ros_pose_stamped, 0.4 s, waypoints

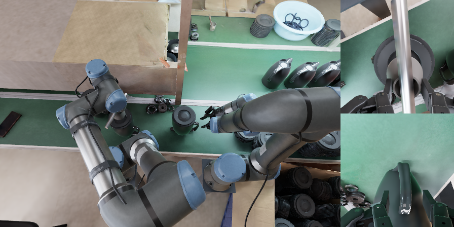R 287 -179 115, -6 63 -78, -100 -10 -1, 46. L 260 273 283, 0 0 -100, 41 91 0, 42. Camera -183 2 1128, 46 1 -89, 4 -100 1
right_pose: {position: {x: 0.2870, y: -0.1789, z: 0.1152}, orientation: {x: -0.698, y: 0.633, z: 0.247, w: 0.227}}
right_gripper: {position: 0.0465}
left_pose: {position: {x: 0.2597, y: 0.2727, z: 0.2832}, orientation: {x: 0.208, y: 0.978, z: 0.001, w: 0.000}}
left_gripper: {position: 0.0417}

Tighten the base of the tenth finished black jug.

right_pose: {position: {x: 0.2869, y: -0.1790, z: 0.1149}, orientation: {x: -0.698, y: 0.633, z: 0.247, w: 0.228}}
right_gripper: {position: 0.0462}
left_pose: {position: {x: 0.3319, y: 0.1329, z: 0.3089}, orientation: {x: 0.317, y: 0.948, z: -0.004, w: 0.001}}
left_gripper: {position: 0.0021}
